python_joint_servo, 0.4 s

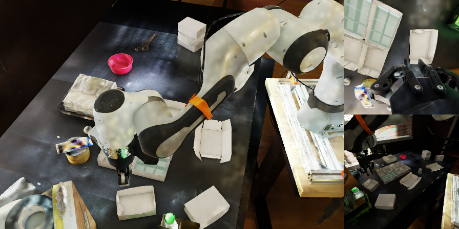R joints 19 55 3 -65 -3 120 16, 719 286 116, 1 1 -100, -13 99 1, 34. Camera 580 717 916, -1 -65 -76, -100 1 0
arm.servo_j([0.339, 0.957, 0.059, -1.128, -0.056, 2.094, 0.283])
arm.gripper.move(0.034)

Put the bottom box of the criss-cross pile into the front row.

arm.servo_j([0.349, 1.008, 0.058, -1.048, -0.058, 2.052, 0.283])
